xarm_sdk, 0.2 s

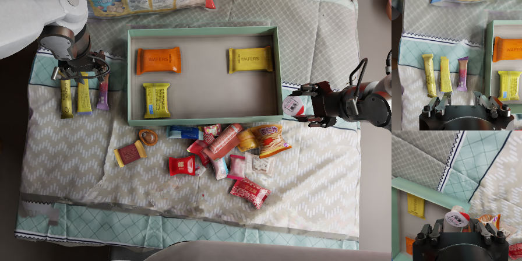R 424 -185 95, 18 46 -87, -89 -29 -34, 44. L 445 257 114, -8 -1 -100, 11 -99 0, 36. Camera 117 9 1176, 21 1 -98, 7 -100 0
right.set_servo_cartesian([424.3, -185.2, 94.8, -158.5, 21.2, -63.7])
right.set_gripper_position(428)
left.set_servo_cartesian([445.1, 257.1, 114.1, 180.0, 4.7, 6.1])
left.set_gripper_position(350)

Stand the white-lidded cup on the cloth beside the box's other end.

right.set_servo_cartesian([443.8, -218.6, 88.2, -159.8, 27.1, -68.8])
right.set_gripper_position(363)
left.set_servo_cartesian([445.0, 257.2, 114.0, 180.0, 4.7, 6.1])
left.set_gripper_position(353)
